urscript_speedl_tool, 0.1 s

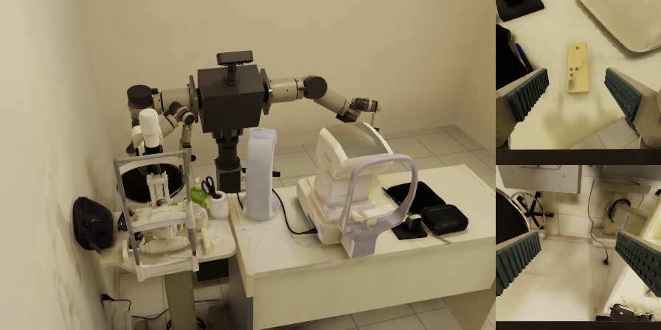R -305 1188 1653, -17 98 5, 30 10 -95, 76. L 572 1176 1673, -16 73 -66, -97 3 26, 63. Camera 1265, 0 56 83, 100 0 0

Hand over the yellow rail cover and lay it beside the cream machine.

halt
